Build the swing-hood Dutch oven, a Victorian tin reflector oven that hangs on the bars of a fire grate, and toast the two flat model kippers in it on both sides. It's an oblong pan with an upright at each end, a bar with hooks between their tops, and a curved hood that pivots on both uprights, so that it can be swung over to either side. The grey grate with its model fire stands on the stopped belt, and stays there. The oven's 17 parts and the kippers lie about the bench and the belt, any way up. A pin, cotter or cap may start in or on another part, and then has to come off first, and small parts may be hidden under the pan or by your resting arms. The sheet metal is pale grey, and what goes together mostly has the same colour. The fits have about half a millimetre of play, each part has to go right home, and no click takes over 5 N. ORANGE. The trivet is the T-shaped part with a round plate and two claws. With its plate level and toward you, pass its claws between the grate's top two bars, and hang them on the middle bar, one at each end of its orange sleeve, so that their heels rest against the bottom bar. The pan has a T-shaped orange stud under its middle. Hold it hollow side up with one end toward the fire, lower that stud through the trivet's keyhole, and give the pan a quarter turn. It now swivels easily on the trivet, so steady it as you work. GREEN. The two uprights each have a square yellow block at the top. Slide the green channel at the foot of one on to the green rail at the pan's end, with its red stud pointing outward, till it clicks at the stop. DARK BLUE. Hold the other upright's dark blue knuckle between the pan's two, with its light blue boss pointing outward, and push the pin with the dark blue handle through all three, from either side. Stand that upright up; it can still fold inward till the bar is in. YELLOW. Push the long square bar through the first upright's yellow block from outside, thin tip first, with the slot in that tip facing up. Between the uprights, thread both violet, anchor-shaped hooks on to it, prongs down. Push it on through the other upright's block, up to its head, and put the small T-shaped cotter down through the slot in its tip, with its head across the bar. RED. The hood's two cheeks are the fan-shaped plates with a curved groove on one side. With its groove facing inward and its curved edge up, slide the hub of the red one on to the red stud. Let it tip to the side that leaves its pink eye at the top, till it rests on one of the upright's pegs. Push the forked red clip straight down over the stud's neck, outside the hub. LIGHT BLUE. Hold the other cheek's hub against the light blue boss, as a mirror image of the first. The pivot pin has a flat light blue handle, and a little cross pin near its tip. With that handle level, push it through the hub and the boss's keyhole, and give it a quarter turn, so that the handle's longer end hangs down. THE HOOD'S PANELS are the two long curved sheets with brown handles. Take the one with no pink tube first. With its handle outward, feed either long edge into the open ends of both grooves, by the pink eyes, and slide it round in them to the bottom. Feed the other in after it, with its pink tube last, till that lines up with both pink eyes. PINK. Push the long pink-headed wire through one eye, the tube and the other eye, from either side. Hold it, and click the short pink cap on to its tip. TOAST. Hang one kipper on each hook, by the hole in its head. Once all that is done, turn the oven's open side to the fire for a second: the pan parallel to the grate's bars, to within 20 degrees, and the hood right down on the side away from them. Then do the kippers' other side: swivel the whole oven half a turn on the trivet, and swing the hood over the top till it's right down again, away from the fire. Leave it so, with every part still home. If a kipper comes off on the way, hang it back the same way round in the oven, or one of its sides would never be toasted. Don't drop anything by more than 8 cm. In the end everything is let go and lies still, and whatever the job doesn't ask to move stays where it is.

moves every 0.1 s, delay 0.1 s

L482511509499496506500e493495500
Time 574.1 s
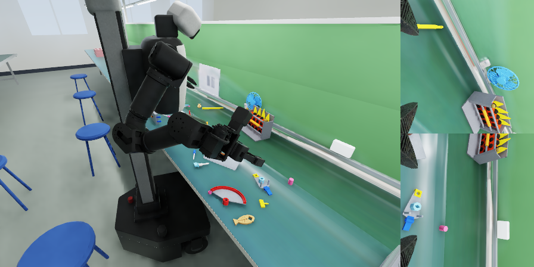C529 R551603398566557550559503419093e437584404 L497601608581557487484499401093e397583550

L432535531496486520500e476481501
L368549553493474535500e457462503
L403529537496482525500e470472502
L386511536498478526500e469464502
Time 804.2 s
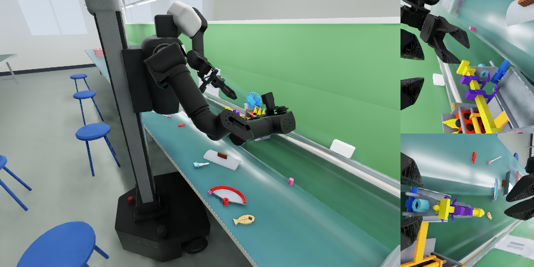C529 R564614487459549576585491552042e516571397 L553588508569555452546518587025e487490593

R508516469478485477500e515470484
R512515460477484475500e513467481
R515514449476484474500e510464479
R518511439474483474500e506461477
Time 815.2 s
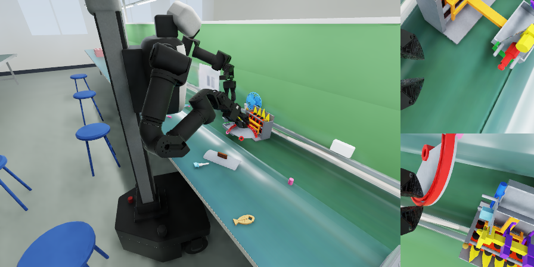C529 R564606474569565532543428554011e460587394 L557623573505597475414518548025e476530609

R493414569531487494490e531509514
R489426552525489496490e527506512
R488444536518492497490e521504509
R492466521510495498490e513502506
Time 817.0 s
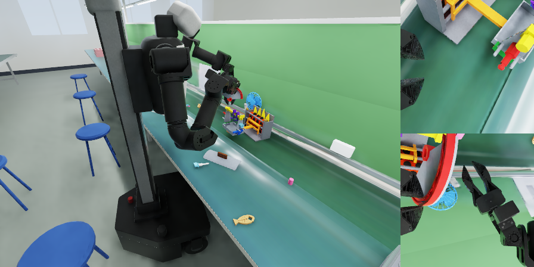C529 R556578528540538583548414517011e489591408 L557623573505597475414518548025e476530609

R488535555499489519490e546489523
R490538548496491518490e546485523
R493540541494493517490e544481522
R498543531492496516490e541479521
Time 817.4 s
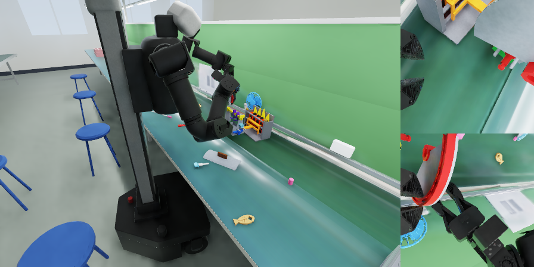C529 R550594549515547587567431526011e506587417 L557623573505597475414518548025e476530609

R504542522490498513490e538477519
R509540513489500511490e533476517
R513535506489502509490e528477515
R515528500491502506490e522480512
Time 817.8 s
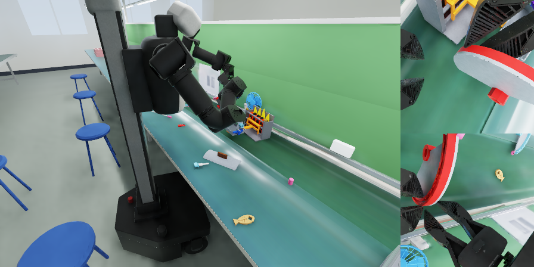C529 R552611557502560580580450534011e520578424 L557623573505597475414518548025e476530609

R513520498493502504490e516485508
R509512498495502502490e510490505
R504504500e505495503
hold
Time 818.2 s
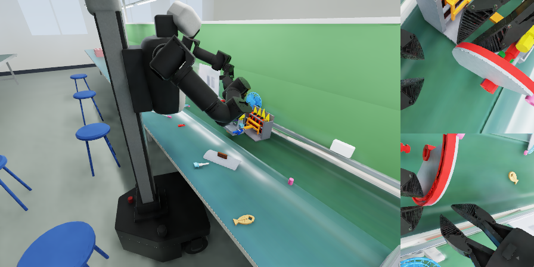C529 R556618556501566575583458536011e526573427 L557623573505597475414518548025e476530609

hold
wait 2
R502500496e500499496
R505500488500499499490e500498489
R506500485e500498486
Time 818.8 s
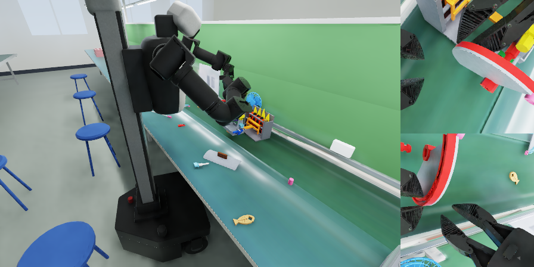C529 R556618555501566575583458537011e527573427 L557623573505597475414518548025e476530609

R504500491e500499492
R499500497
R497500500
R498500500
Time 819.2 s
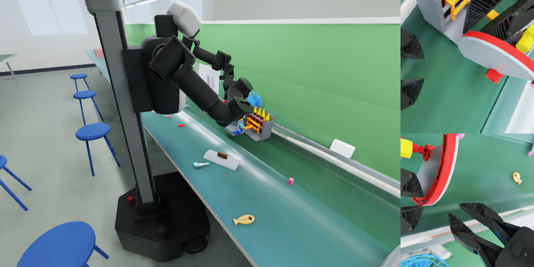C529 R558618552501566575582457537011e527572424 L557623573505597475414518548025e476530609

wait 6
R499500499
R498500499500499499490
R500500498
R501500497
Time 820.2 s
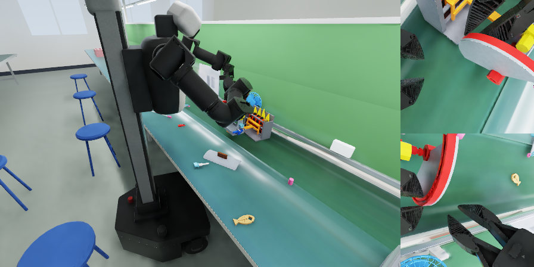C529 R557618552501566575582457537011e527572423 L557623573505597475414518548025e476530609

R502500496
R502500496
R502500496
R502500497
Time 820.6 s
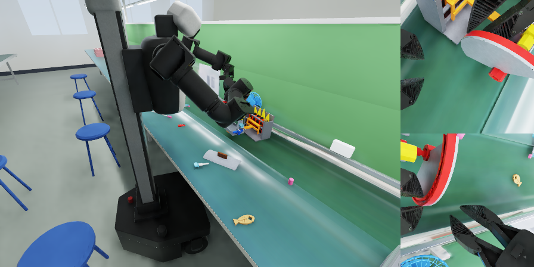C529 R558618551501566575582456538011e527572422 L557623573505597475414518548025e476530609

R501500497
R502500496
R502501496
R501502497
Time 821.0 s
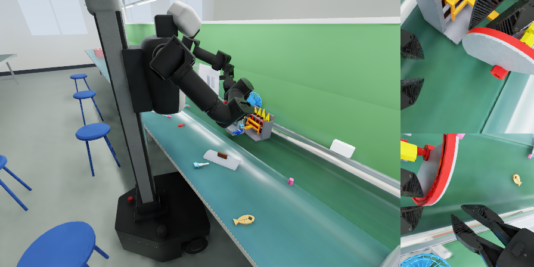C529 R558617550501566575582456538011e527572421 L557623573505597475414518548025e476530609

R500502498
hold
hold
R501501496
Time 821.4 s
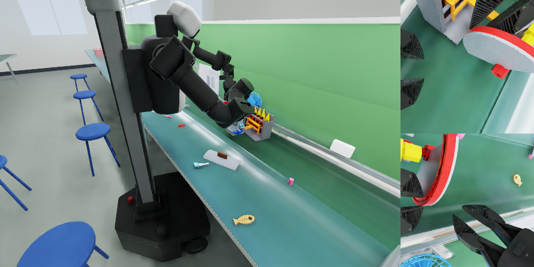C529 R558618549501566575582456538011e527572421 L557623573505597475414518548025e476530609

R503500494
R503500493
R502500494
R502500495
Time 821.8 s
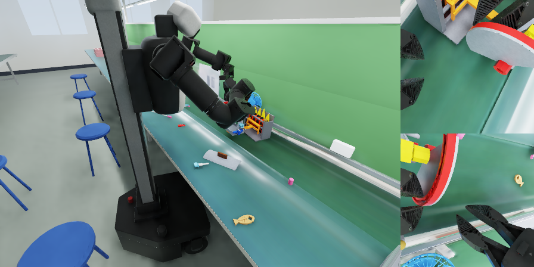C529 R559618547501567575582456538011e527571419 L557623573505597475414518548025e476530609

R502500495
R502500496
R501500497
R501500497501500501490
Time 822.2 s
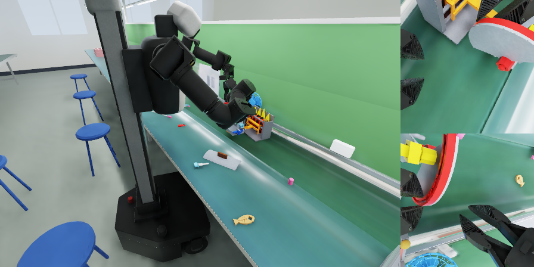C529 R560618545501566575582456538011e526571417 L557623573505597475414518548025e476530609

R501500496
R502501496
R502501497
R502501499499500502490
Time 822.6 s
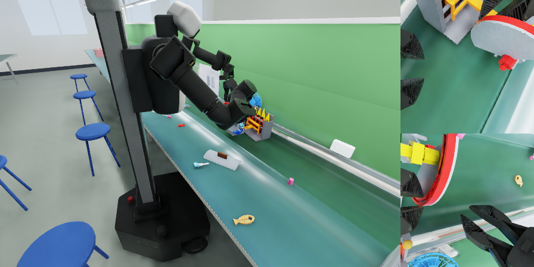C529 R560618544500566575582457537011e526571416 L557623573505597475414518548025e476530609

R502502500498501503490
R503502500498501503490
R502502500499500503490
R503502500499500503490
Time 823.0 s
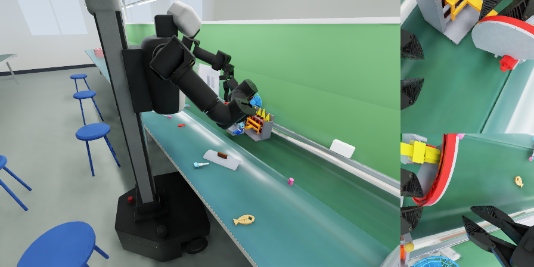C529 R560618544498567574584461538011e527571418 L557623573505597475414518548025e476530609

R503503500498500503490
R503502501498500503490
R503502500498501503490
R503502500498501503490
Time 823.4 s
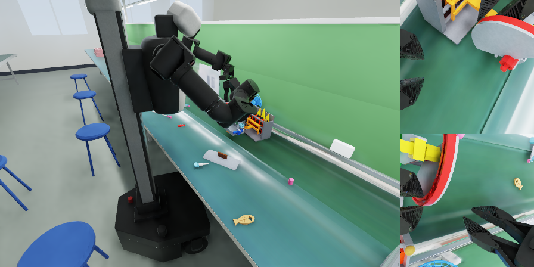C529 R560619544495568573586466539011e527570419 L557623573505597475414518548025e476530609

R503502500499500503490
R502501500
R502501500
hold
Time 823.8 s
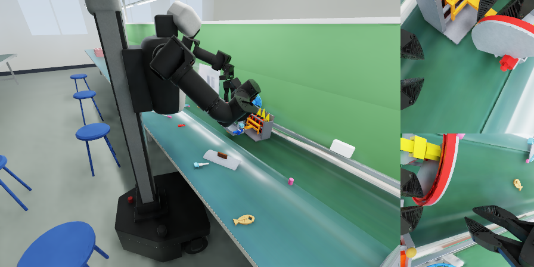C529 R561620544492569572587469539011e528570421 L557623573505597475414518548025e476530609

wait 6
R501500500499500500514
R501500500500500500508
R500500500500500500506
hold
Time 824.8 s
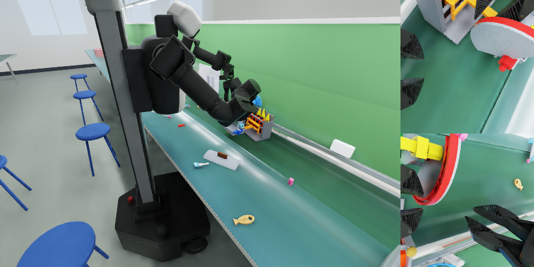C529 R561620544492569572587469539018e528570421 L557623573505597475414518548025e476530609

hold
hold
R500495497
R500490493
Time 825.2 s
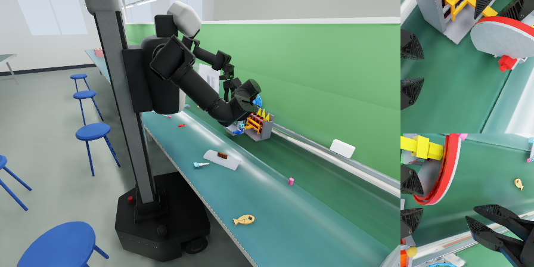C529 R561620544492569572587469539018e528570421 L557623573505597475414518548025e476530609

R501487491
R502487492
R502486494
R502484495
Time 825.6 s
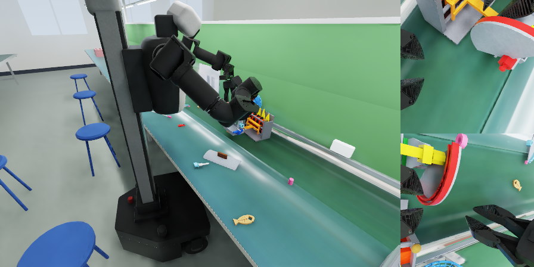C529 R561616541492570571587470539018e529568418 L557623573505597475414518548025e476530609

R501483496
R501484496
R501490498
R501495500
